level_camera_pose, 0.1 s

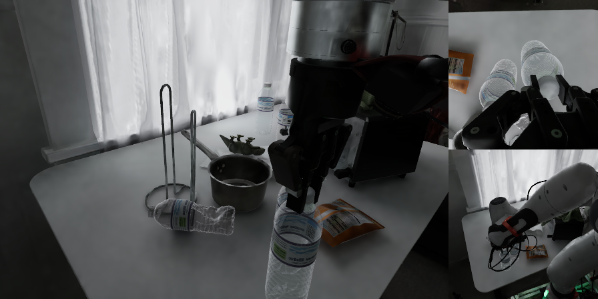R 108 203 292, 1 100 0, -74 0 -67, 28. Camera 412, 2 43 90, 100 -4 0
R527551323501600500426500433028

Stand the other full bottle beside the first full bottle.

R526553323500600500426500432000
